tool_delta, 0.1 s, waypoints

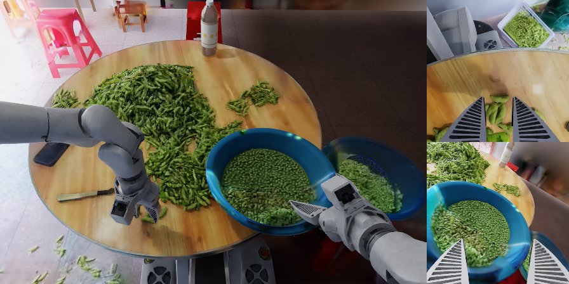R 268 594 335, -5 65 75, 85 -37 37, 119. L -181 784 350, 0 100 -1, -97 0 24, 51. Camera 825, 2 77 63, 100 -3 0

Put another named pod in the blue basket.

L501501502500500500502
